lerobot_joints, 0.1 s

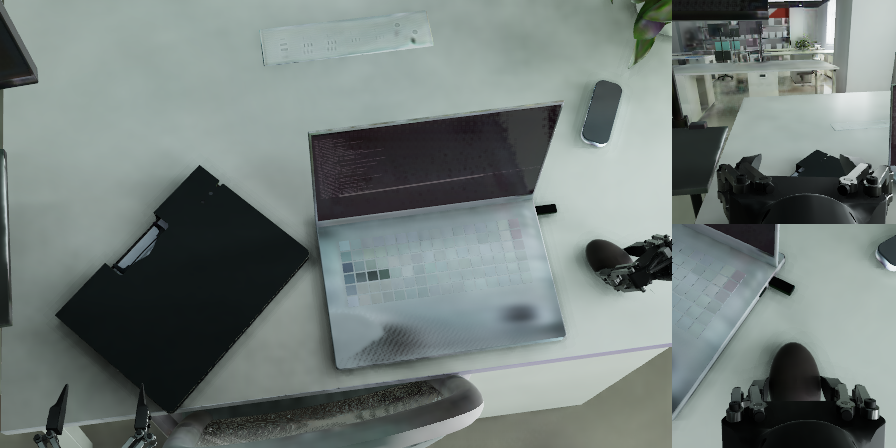R joints 19 30 -108 54 85 -7 -31, 537 -521 18, 37 22 -90, 50 -87 0, 59. L joints 99 -74 -35 -130 -10 17 2, 414 217 249, 96 -14 -25, -15 -99 -2, 89. Camera 177 -24 1247, 37 -6 -93, -16 -99 0
{"right_j1.pos": 19.4, "right_j2.pos": 30.1, "right_j3.pos": -108.3, "right_j4.pos": 53.7, "right_j5.pos": 85.4, "right_j6.pos": -6.6, "right_j7.pos": -31.4, "right_grip.pos": 66, "left_j1.pos": 98.8, "left_j2.pos": -74.3, "left_j3.pos": -34.8, "left_j4.pos": -130.1, "left_j5.pos": -10.2, "left_j6.pos": 16.7, "left_j7.pos": 2.0, "left_grip.pos": 100}

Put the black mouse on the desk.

{"right_j1.pos": 19.3, "right_j2.pos": 29.9, "right_j3.pos": -108.2, "right_j4.pos": 54.0, "right_j5.pos": 85.5, "right_j6.pos": -6.2, "right_j7.pos": -31.0, "right_grip.pos": 92, "left_j1.pos": 98.8, "left_j2.pos": -74.3, "left_j3.pos": -34.8, "left_j4.pos": -130.1, "left_j5.pos": -10.2, "left_j6.pos": 16.7, "left_j7.pos": 2.0, "left_grip.pos": 100}
